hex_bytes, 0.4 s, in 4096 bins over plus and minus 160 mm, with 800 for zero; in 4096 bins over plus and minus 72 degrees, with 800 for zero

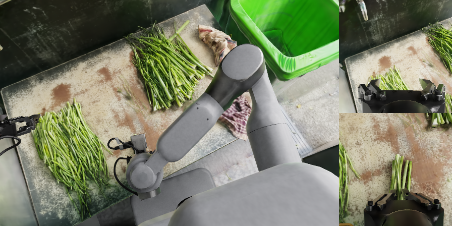R -111 887 148, -17 94 29, 96 10 25, 11. L -370 564 193, -2 82 57, 100 1 2, 85. Camera 914, 0 94 34, 100 0 0

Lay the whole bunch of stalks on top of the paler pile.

80D8057F3806800804AA068AC9A99576A7FB9C32C1
